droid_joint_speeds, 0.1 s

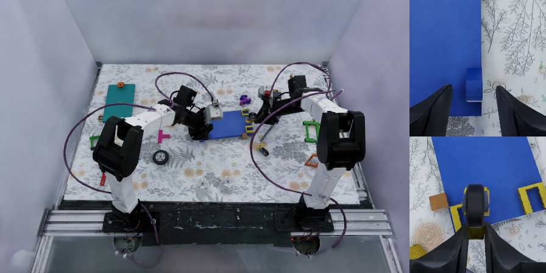R joints 2 107 74 -40 -59 -69, 376 -165 98, 12 86 -50, 99 -15 -1, 13. L joints -29 105 71 -26 36 45, 331 35 69, 8 -71 -70, -99 -11 -1, 40. Camera -194 36 937, 50 1 -86, 0 -100 -1

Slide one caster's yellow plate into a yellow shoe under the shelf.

[0.00, 0.00, 0.00, 0.00, 0.00, 0.01, 1.00, -0.04, 0.07, -0.03, 0.13, -0.02, -0.04, 0.57]
